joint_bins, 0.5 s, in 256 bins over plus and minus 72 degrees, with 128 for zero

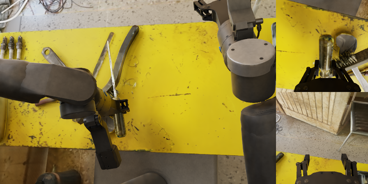R joints -6 21 -2 -124 27 62 -7, 462 -233 256, 78 12 -61, 16 -99 1, 72. L joints -83 14 123 -108 6 20 -59, 239 20 109, 0 1 -100, -21 98 1, 27. Camera 156 -206 843, 18 23 -96, 4 -97 -22

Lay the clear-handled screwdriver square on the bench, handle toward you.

128 128 128 128 128 128 128 255 135 117 137 136 137 121 136 0
